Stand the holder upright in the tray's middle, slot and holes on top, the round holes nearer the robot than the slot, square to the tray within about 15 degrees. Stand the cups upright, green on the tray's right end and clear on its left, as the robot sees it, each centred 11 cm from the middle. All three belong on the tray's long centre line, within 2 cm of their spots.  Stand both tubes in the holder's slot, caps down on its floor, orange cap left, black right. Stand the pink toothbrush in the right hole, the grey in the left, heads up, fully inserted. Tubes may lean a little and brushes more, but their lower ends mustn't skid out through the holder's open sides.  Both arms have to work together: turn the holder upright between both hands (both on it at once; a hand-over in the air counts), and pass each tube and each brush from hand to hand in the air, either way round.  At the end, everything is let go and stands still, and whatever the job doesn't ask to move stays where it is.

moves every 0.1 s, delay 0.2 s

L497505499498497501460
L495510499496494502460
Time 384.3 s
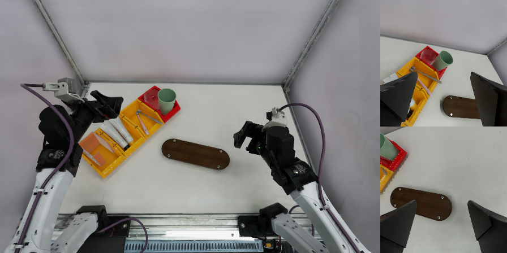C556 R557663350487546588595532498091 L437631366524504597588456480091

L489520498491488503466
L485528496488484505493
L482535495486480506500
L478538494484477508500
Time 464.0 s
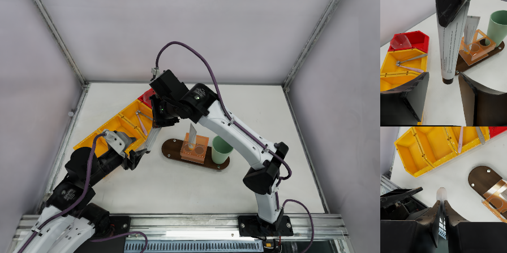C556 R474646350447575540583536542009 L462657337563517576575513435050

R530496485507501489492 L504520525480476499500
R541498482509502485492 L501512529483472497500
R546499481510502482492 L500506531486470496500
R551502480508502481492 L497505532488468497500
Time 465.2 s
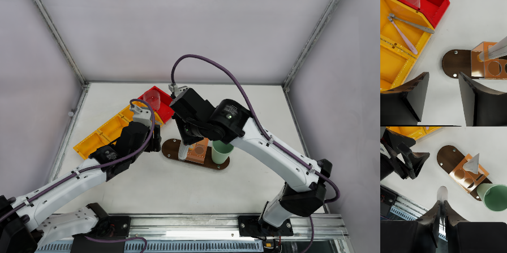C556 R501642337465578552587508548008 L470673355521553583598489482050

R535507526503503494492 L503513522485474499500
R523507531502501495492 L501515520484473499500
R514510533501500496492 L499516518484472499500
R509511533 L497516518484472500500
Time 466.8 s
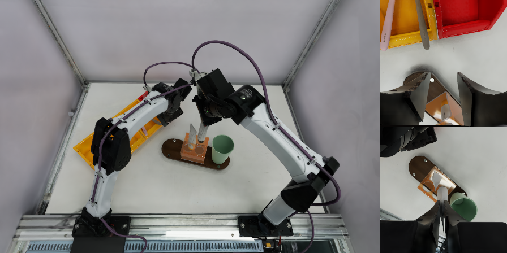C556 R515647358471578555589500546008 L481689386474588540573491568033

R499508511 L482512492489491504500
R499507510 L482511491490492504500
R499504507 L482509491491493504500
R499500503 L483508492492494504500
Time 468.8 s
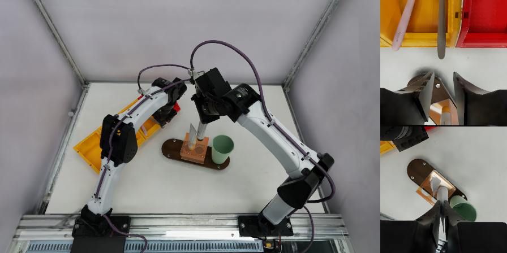C556 R515649361472579555589500545008 L475695385468591524564502577032

L500499502
hold
hold
hold
R501504499 L496505503
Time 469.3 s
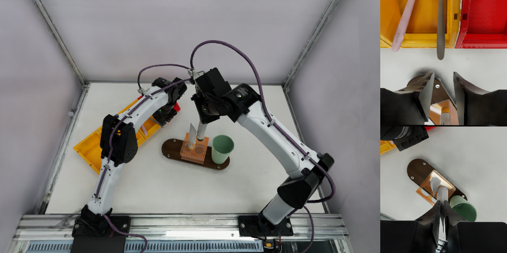C556 R515649361472579555589500545008 L475695385467591525564502577032

R501509500 L492509505
R501514500 L488515507500502500500
R501519500 L485518507
R500521501 L488515506500504500500
R499520502 L493510507502504499500
R498519503 L498506506502504498500
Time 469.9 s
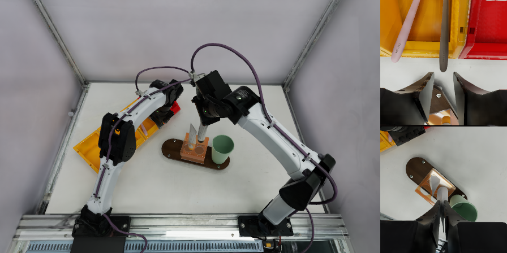C556 R516653360473579554589500545008 L470702387466591523563504578032

R498519504 L499504505502504498500
R498520504 L501500503502503498500
R498521504 L501498501502503499500
R498526504 L502496500501503499500
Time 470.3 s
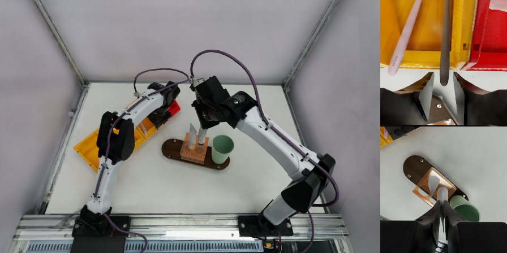C556 R516657360473580554589500545008 L469705389466591524563503577032

R499528504 L501495499501503499500
R499526503 L500495499
R499523504 L500495499
R499519504 L501493499
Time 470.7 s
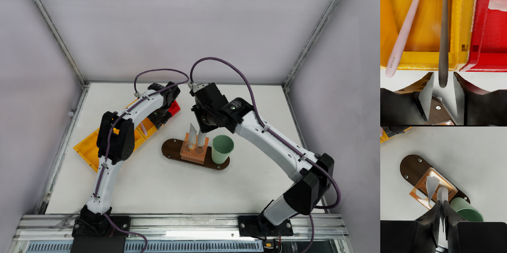C556 R516664360473580554589499545008 L469705389466591524564503577032

R499517503 L502491500
R499515503 L502491500
R500513502 L501494500
R500513502 L500498499
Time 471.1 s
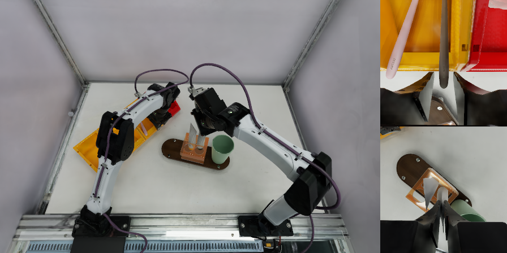C556 R515669361473579554589500545008 L469704389467591526565502576032

R500514501
R500514501 L501503499
R500512501 L501503499
R501510501 L501502499
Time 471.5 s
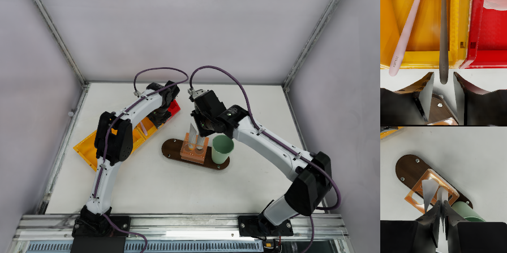C556 R515671361473579555589500545008 L469703388467591526565502576032

R501508501 L501502499
R501508500 L501502499
R501508499 L501502500
R501508499 L500502500
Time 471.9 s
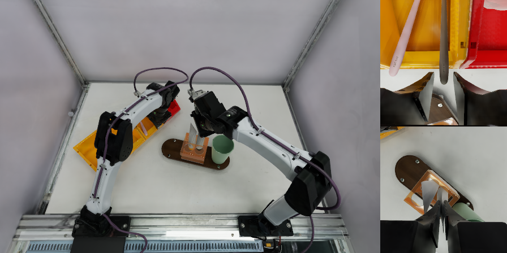C556 R515672361472579555589500545008 L469703388467591526565502576032

R502507499 L500502500
R501503500 L501502500
L501502500
L501502500
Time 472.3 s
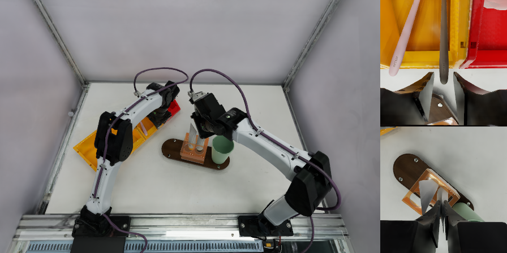C556 R516673361472579555589500545008 L469703388468591526565502576032

hold
hold
hold
hold
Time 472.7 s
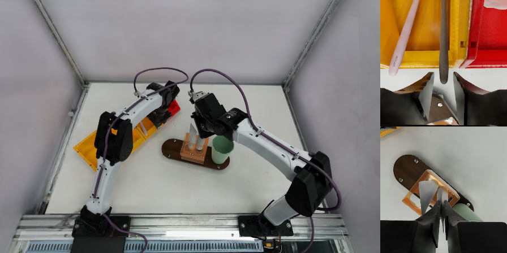C556 R515673361472579555589500545008 L469703388468591526565502576032

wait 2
R500501500499500500514 L500501500500500500468
R500501500499500500514 L500501500500500500468
R500500500499500500513 L500501500500500500480
L500502500500500500489
L499501500499500500489
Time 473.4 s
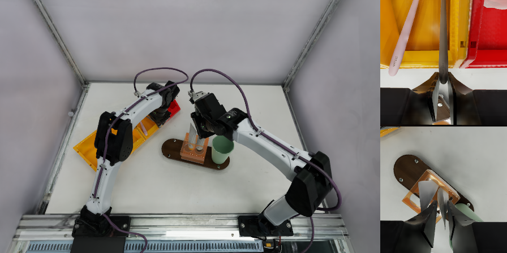C556 R515673361472579555589500545021 L469703388468591526565502576012

L499501500499500500489
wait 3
R501495497 L501490500
R502489495 L500479499
R504480491 L498464496501501500490
R506472488 L494453492502502501490
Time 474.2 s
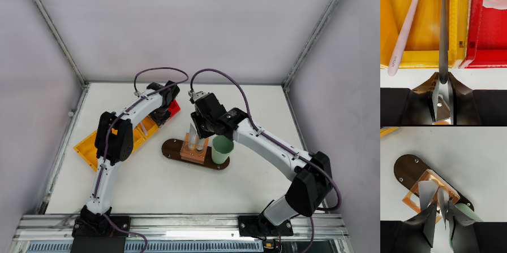C556 R516673361472579555589500545021 L470702389469591526566501576012

R507470486 L491448488505507502490
R508471486 L488440486508511502490
R508477486 L487436486511513502490
R506479485498501499500 L488442482515517502490
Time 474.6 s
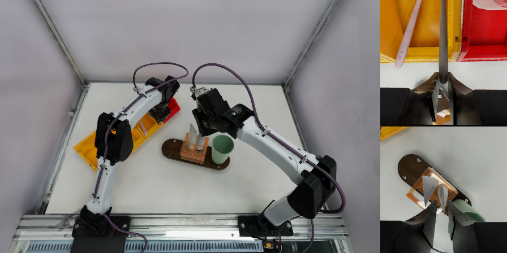C556 R517664359471578556589501545021 L469694388470591528568500573012

R505478483498500501500 L491456480518520503490
R498480485498500506500 L495472477520522505490
R491483485498499511500 L502476481523524504490
R484488488498498516500 L506477486525524502490
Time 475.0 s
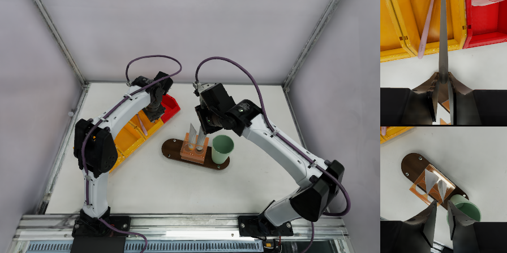C556 R519658357470577556589502546021 L465682379474588540579495562012

R479492491498498519500 L506476488526524502490
R476495494498498521524 L505475489527523501490
R474498495497498521524 L505475489528523501490
R473497497498497522517 L506475488528523501490
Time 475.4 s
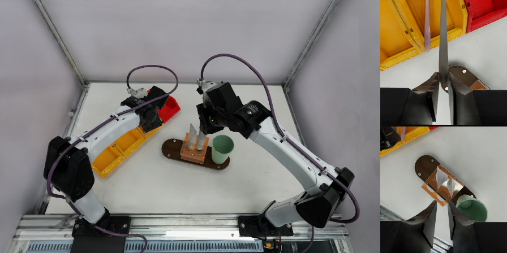C556 R515653353458573554587515548028 L465680369485580558591488540012

R472496499498498523500 L506475488527523501490
R473494498499498523500 L508474488527523501490
R472491499499498524500 L508475486526523500490
R472490499500497524500 L509476484526523500490
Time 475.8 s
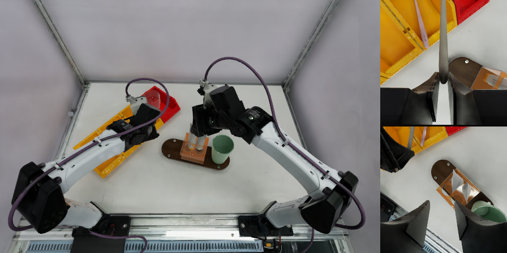C556 R509653352444565551581531549045 L465678362499568574597484516012

R472489499500497525500 L510477482525524499490
R472489499499497525500 L511477481525525499490
R472488499499497525500 L512478480524525499490
R473486499500497525500 L512478479524525499490
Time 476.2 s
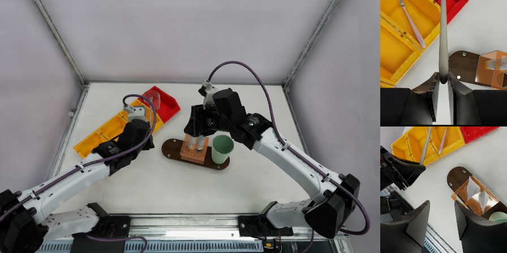C556 R503652351431554549573547550045 L465675355515553583598484492012

R474486499500497525500 L513478477524525499490
R474485498500497525500 L512479476524526499490
R474484497501496525500 L512479475524526499490
R472484498501496524500 L512480476523525499490
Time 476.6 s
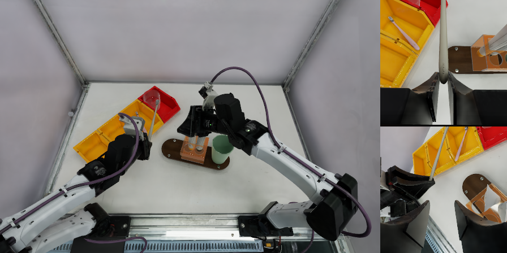C556 R496651351420538547559563550045 L466672346536537586593489465012

R471485499501496523500 L512482476522523500490
R468488503501497519500 L510485482518519500490
R466496505500497514500 L509488487515515500490
R470505504498497509500 L508489492511511499490
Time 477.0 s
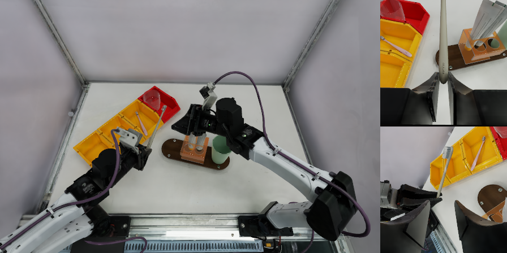C556 R491646352414523547547571552045 L468670339551525582586495448012

R475507504498498505500 L507492496508507499490
R479502505499499504500 L504493499507504498490
R480499505501499504500 L503493500506503498490
R481497505501499504500 L502493500506502497490
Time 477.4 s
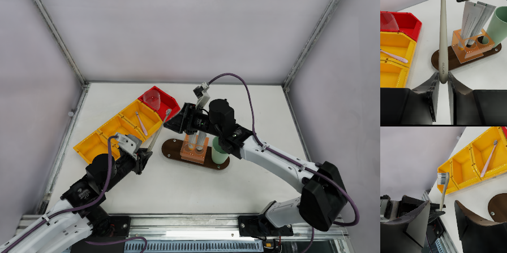C556 R484649353413520544543575551045 L469668337557521579581499442012

R483496505501499504500 L502492500506502497490
R483497505501500503500 L502492501505501497490
R483497505501500503500 L502492501504501498490
R482498504 L501495502
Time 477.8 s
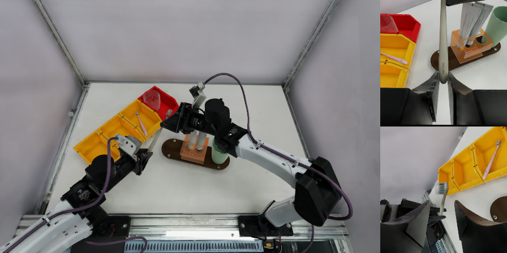C556 R481649355412519543541575551045 L470667337559517579580500440012

R486498504
R489498504
R491498503 L500502499
R491498503 L500503499
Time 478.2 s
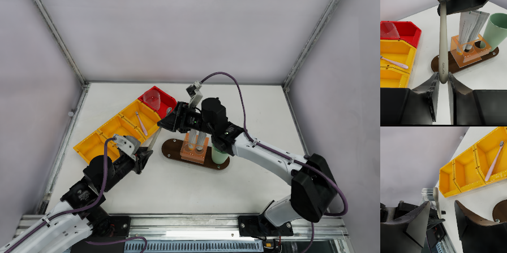C556 R479649355412519543541575552045 L470666337560515579580500440012

R491498503 L500503499
R492499502 L499503500
R495499501 L499502500
R498498501 L499502500
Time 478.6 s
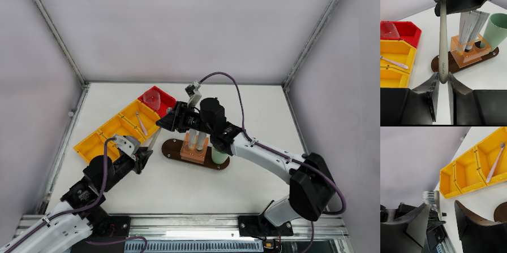C556 R477649355412517543540576552045 L470666337560515579580500440012

R500498501 L500502500
hold
hold
hold
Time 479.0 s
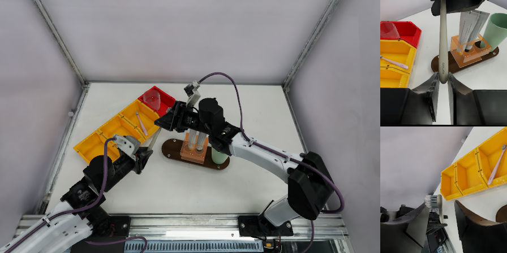C556 R477648356412516544540576552045 L470666337560515579580500440012

hold
R501501500500500499460
R501501500500500500460
R501501500500500500468
R500501499500499500495
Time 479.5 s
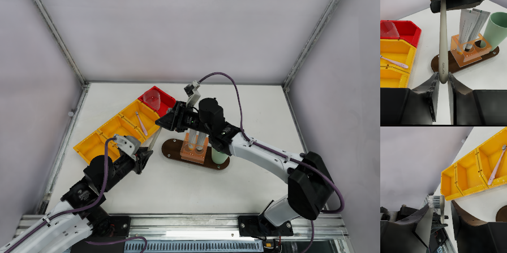C556 R477648356412516544540576552005 L470666337559516579580500440013

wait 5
L500500500500500500521
L500500500500500500521
L500500500500500500519
hold
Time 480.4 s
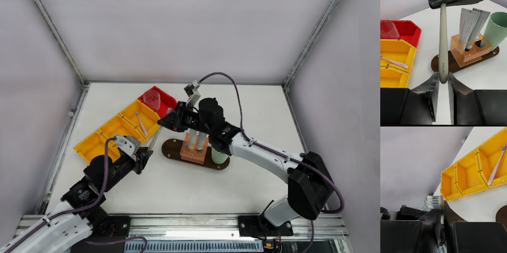C556 R477648356412516544540576552005 L470666337559516579580500440031

hold
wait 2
R501502500 L493497491
L486495482
R501502501 L475494473498497501500
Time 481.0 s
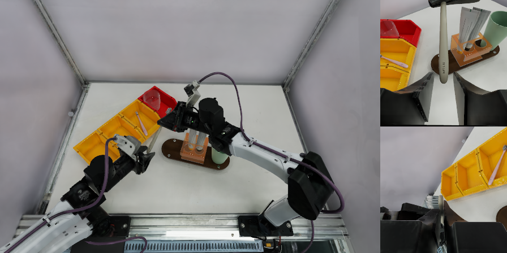C556 R477648356411516544539576552005 L470667337559516579580500440032

R501502500 L467494470496494502500
L472501477493494504500
R502501498501503497496 L479509500488488507500
R504501497503505494496 L486516520484484508500
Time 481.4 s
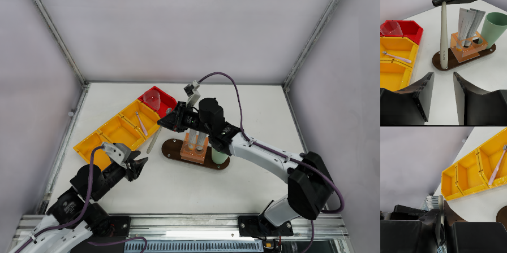C556 R477648356411516544539576552005 L463663329558514580581500441032

R508501495506510489496 L489516534482479509500
R511500491508515485496 L490511541483477508500
R515495489510518482496 L489503543486475506500
R520491490512520481496 L489496544489475504500
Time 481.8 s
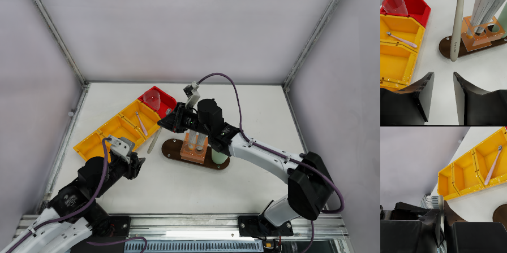C556 R477650354416521549548570553005 L460672337541541582589501455032

R524492494513522480496 L489494544490475504500
R525493497513523479496 L489496544489474504500
R525491497513524479496 L488498542489474505500
R527488498514524480496 L488501541488474506500
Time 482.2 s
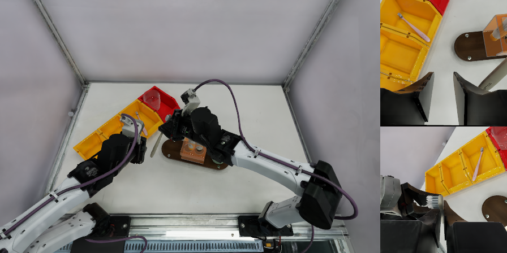C556 R479650350426528562565556551005 L459675349522554581596503472032

R529485498515525480496 L486500540488474506500
R531484498515525480496 L486501539488474507500
R532483498515525480496 L484503538487474508500
R533484499515525480496 L484505535486474509500
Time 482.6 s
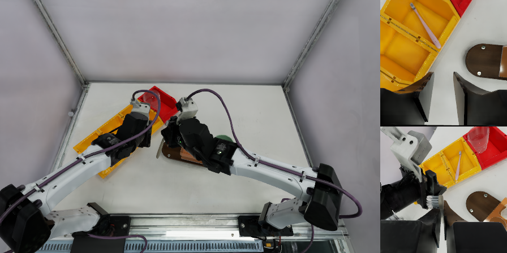C556 R482651347443532576581537545005 L459678362500567574599508492032

R538490506514525479496 L482506534485474510500
R543496512514526478496 L481507532484474510500
R548503520513525478496 L479508529484474511500
R547507522511522479496 L478508524484476511500
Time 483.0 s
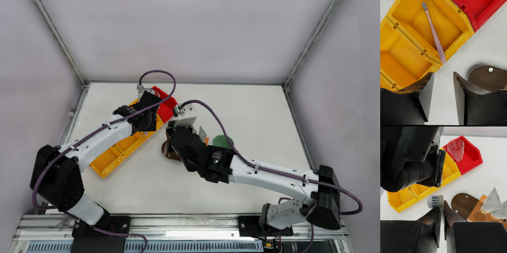C556 R488648347463527589592519533005 L459681376481577561598515512032

R539507517508517483496 L478504512487481510500
R531508514506513487496 L476505504489484510494
R526505511505511490496 L474504499490486509494
R521505509504509492496 L475503502492487509495
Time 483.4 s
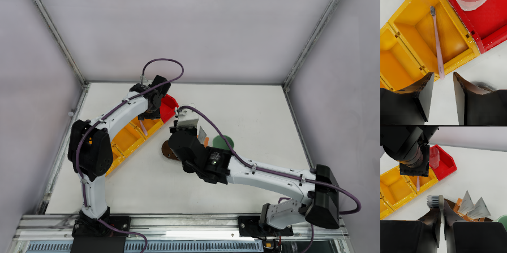C556 R496649352479523595598503521005 L456686386465582545593525527029

R519505507503508493496 L477503504493488508500
R517505506502507494496 L479502500494490507500
R515505504502506494496 L481499498495492507500
R514505503501506495496 L481498497496493506500
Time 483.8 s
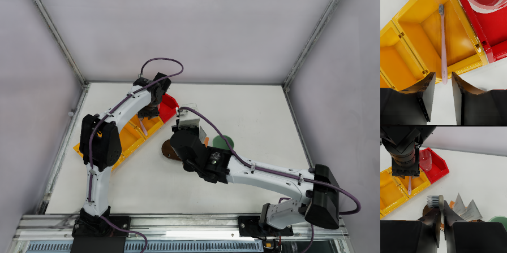C556 R498649353483521596598500518005 L454689389460584537590529532027

R513505502501506495496 L481498499497494506500
R512504502500505496496 L481499499498494506500
R512504502500505496496 L481500500498494506500
R511505501500504496496 L484498500498495506500
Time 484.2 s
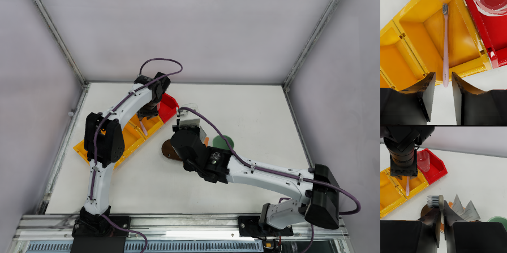C556 R499649354484520597599499517005 L452690389457584533589531534027

R508505500500503496496 L486495500499496505500
R506504499500502497496 L487493498500496505500
R503502499 L487492497500497505500
L487492497500497505500
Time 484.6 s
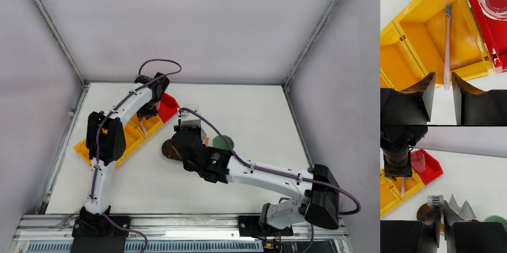C556 R501650354488520597599496513005 L451692390456584531588533535027

L487492497500497505500
L489493498500497504500
L492494499500498503500
L496496500
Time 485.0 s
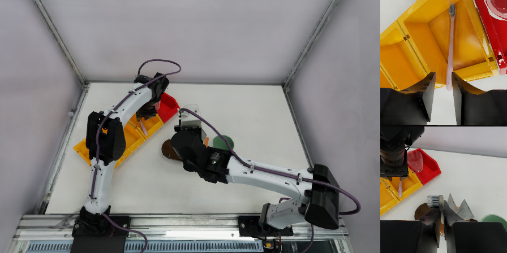C556 R502650354489520597599495512005 L449691389453583530586535537027

hold
hold
L501502500
L502502500
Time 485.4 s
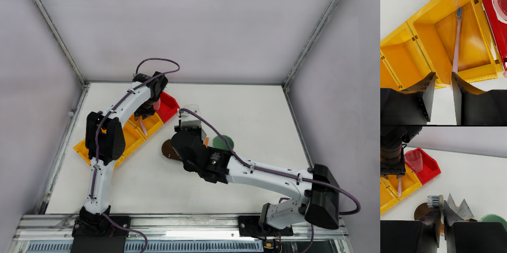C556 R502650354489520597599495512005 L447689389451582529585537538027

L502501500
L501502500
L501502501
L501501501
L501501500
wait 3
R499506500 L500507502501499498500
R499513500 L500515504502499496500
R499519500 L499524505503498495500
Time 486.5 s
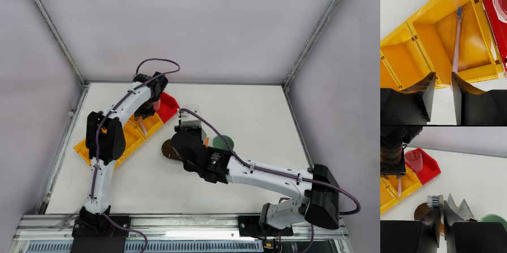C556 R502651354489521597599494512005 L447690389451582529585537538027

R497519501 L499531506503498493500
R495524503501500503496 L501527507505498492500
R494529504501500504496 L504520509506499492500
R493524504501500503496 L506511508506499493500
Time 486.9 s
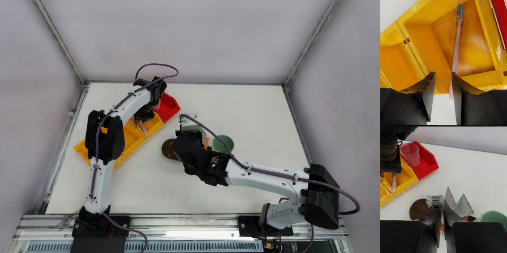C556 R504658354490522597599492512005 L445699389452583527584536539027

R493523504501499504496 L507505507505500494500
R492517504502499505496 L506505504504500495500
R493516504502499505496 L505506501502500496500
R492515504501499504496 L504505499502500496500
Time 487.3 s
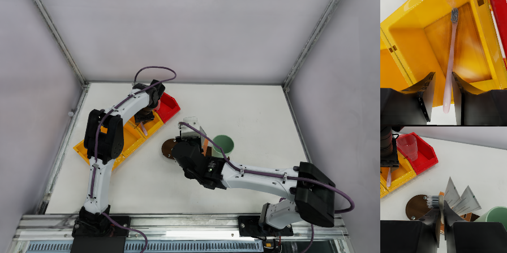C556 R504666354490522597599492512005 L446703391454584530585532541027

R492512504501499504496 L504506499501500496500
R493509504501499504496 L503509499501500497500
R494509503501499504496 L504508499501501497500
R494508503501499503496 L503507499501501497500
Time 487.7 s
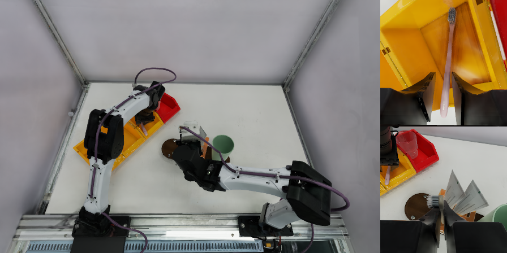C556 R503671354490522597599493512005 L446705391454584530585531542027

R494508503 L503508498
R494508503 L503508499
R494509503 L503510499
R495508503 L503508499
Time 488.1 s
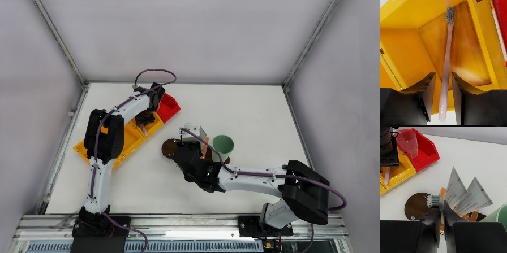C556 R503673354489521597599493512005 L446708391455584531585531542027

R495505503 L503507498
R495503502 L503505498
R495501502 L503505497
R495502502 L502504497
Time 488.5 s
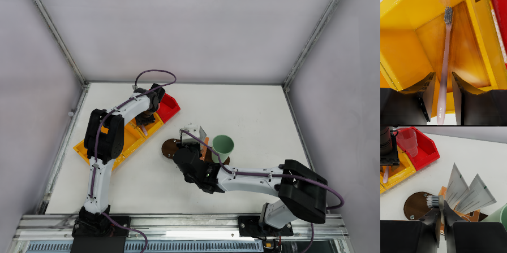C556 R503675354489521597599494512005 L446708392455583532586530542027

R495502502 L502504497
R496502502 L502503497
R497501501 L501501498
R498500501 L500499498
